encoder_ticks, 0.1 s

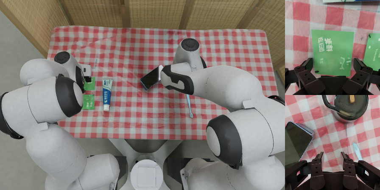R joints 17 10 -3 -138 1 147 -14, 482 -134 107, -1 -1 -100, -31 -95 1, 36. L joints 18 23 -1 -138 1 161 55, 470 399 12, 1 0 -100, -99 -12 -1, 85. Camera 69 42 1092, 30 1 -95, 3 -100 0
2237,2161,2013,481,2054,3719,1894,36,2258,2313,2040,480,2056,3885,2678,85

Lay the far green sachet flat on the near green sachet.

2195,2080,2010,395,2052,3730,1703,36,2258,2316,2041,485,2057,3882,2676,85
